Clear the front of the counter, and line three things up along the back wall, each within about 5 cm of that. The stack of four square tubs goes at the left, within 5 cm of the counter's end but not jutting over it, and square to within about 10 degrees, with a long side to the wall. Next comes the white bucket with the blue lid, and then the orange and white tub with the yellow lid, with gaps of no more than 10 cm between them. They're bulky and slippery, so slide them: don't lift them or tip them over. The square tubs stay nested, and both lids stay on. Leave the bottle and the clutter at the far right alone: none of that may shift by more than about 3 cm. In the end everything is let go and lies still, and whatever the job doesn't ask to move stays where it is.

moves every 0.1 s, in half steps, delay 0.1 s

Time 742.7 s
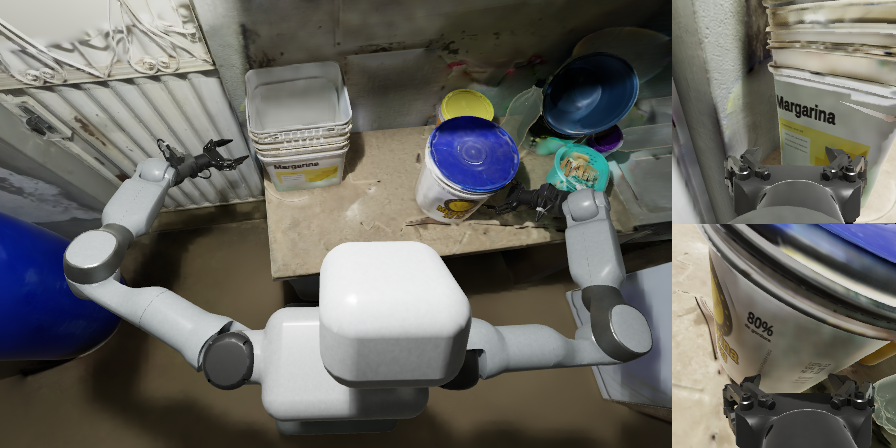C567 R634756392453573550540468586090e647686265 L424741425566537565570499429089e377673298

R474502500496502504500
R472502501
R474500500498500504500
R476498500
R482500500498500504500
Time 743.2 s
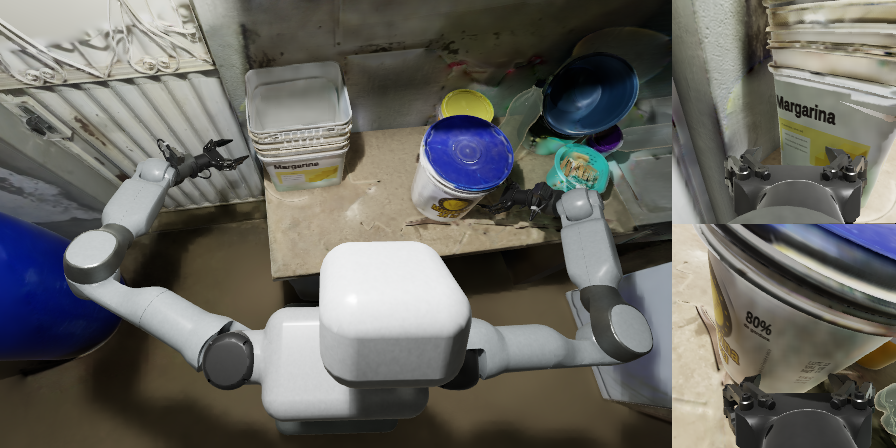C567 R629757392452572549543470585090e648685265 L424741425566537565570499429089e377673298

R482500500
R482500500500502504500
R480500502
R488502499
R492500499
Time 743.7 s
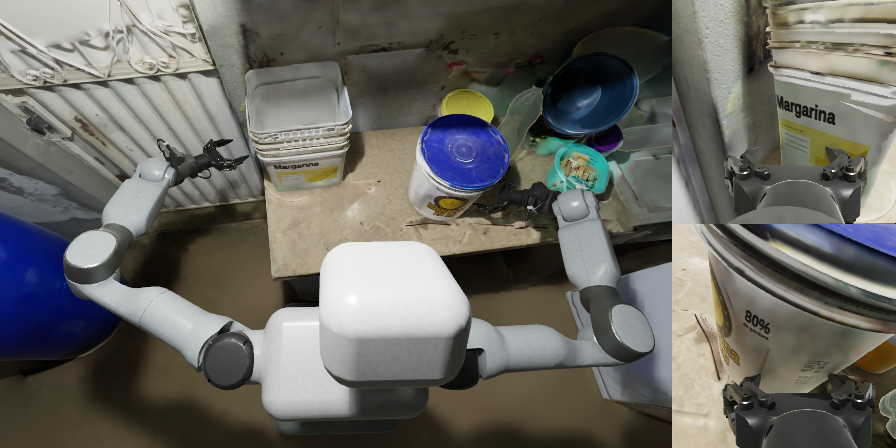C567 R627756393451571550545471585090e648685265 L424741425566537565570499429089e377673298

R494500499
R494500499
R494500499
R494500499
R494500499
R496500498
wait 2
